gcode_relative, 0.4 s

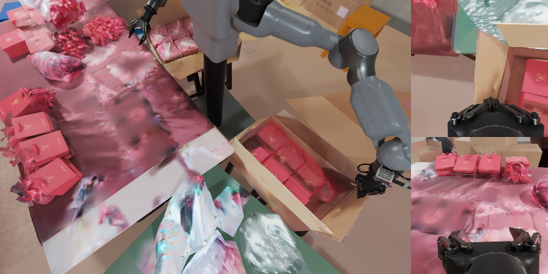R 301 -337 492, 80 20 -56, 24 -97 0, 89. L -69 914 418, 11 30 -95, 30 -92 -26, 0. Camera 502 707 1284, -22 -37 -90, -83 55 -2

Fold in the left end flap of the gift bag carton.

T2 G91 G1 X-30.1 Y26.3 Z-2.4 A3.3 B2.7 C0.3 S0.0
